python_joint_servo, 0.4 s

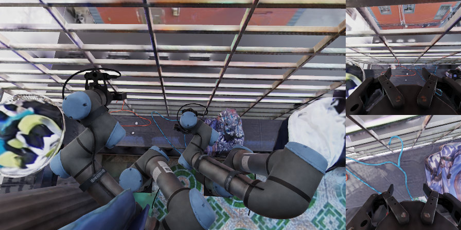R joints -33 -82 -143 -45 90 66, 281 -38 54, 0 -1 -100, -17 -99 1, 87. L joints -44 -53 -111 -84 71 41, 370 299 429, 47 2 -88, 1 -100 -2, 88. Camera 76 1 1200, 26 4 -96, 4 -100 -3
right.servo_j([-0.570, -1.429, -2.501, -0.783, 1.568, 1.154])
right.gripper.move(0.087)
left.servo_j([-0.771, -0.932, -1.934, -1.471, 1.242, 0.713])
left.gripper.move(0.088)

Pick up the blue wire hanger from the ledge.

right.servo_j([-0.564, -1.507, -2.529, -0.677, 1.568, 1.160])
right.gripper.move(0.030)
